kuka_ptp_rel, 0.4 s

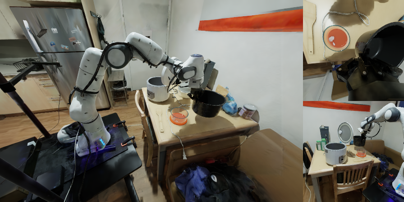R joints -10 29 -9 -91 5 134 86, 715 -225 220, 24 -7 -97, 92 -29 25, 9. Camera 65 -611 675, 44 70 -56, 85 -53 0

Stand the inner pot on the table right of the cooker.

PTP_REL {A1 -0.11, A2 -0.03, A3 0.13, A4 -0.04, A5 -0.09, A6 0.07, A7 0.04}
GRIP(0.1)
